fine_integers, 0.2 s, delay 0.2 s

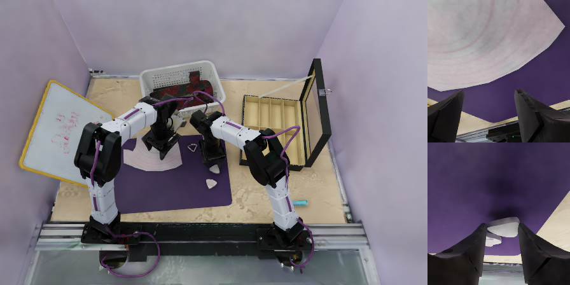R 277 -45 29, -2 -2 -100, 25 -97 2, 38. L 302 177 74, -1 1 -100, -56 -83 0, 59. Camera -158 -18 990, 49 -2 -87, 3 -100 4
27735,-4469,2888,30947,3965,-325,3764,30208,17744,7434,-30004,9152,226,5875

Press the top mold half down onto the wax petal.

28098,-4311,2061,30909,4179,-105,2594,30212,17742,7440,-30003,9154,221,5894
